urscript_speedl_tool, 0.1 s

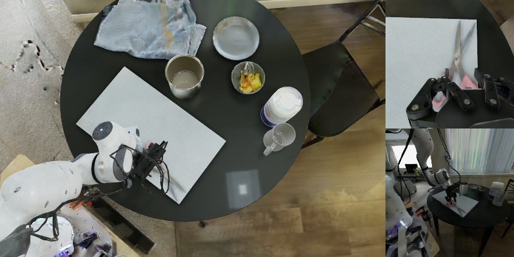R -149 1266 97, 36 90 -25, -58 0 -81, 61. Camera 1327, 0 98 19, 100 0 0

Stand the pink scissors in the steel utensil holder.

speedl(in_tool([-0.040, 0.000, 0.054, 0.00, 0.00, 0.00]), a=5)
rq_move(80)
